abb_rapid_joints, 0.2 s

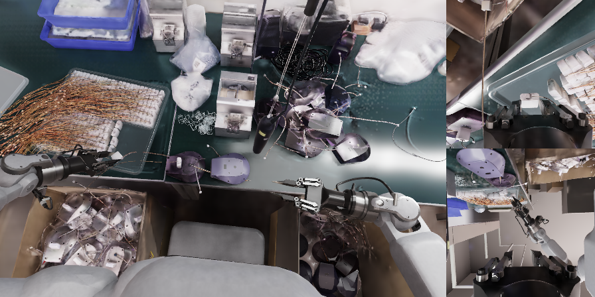R joints -130 14 77 117 -108 -16 65, 282 -153 210, 12 99 -5, -99 12 3, 29. L joints 60 30 15 -114 99 7 -26, 368 364 48, 48 -45 -75, 67 74 -3, 30. Camera 131 -29 890, 34 3 -94, 10 -99 0
T_ROB_R: MoveAbsJ [-130.4,14.5,77.5,117.1,-107.6,-16.4,65.4], vmax, fine, tool0;
T_ROB_R: g_MoveTo 28.6;
T_ROB_L: MoveAbsJ [60.0,29.6,15.3,-114.3,99.1,7.2,-26.4], vmax, fine, tool0;
T_ROB_L: g_MoveTo 29.9;

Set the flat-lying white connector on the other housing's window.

T_ROB_R: g_MoveTo 29.8;
T_ROB_L: MoveAbsJ [58.4,32.5,12.0,-118.5,90.0,-0.8,-25.6], vmax, fine, tool0;
T_ROB_L: g_MoveTo 26.2;
